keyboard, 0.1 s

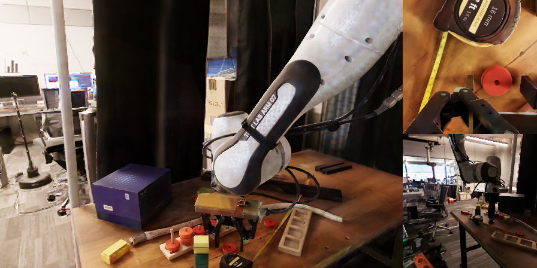R 60 447 580, 0 100 -1, -96 0 27, 56. Camera 461, -1 25 97, 100 3 0

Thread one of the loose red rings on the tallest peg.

> s1 x4
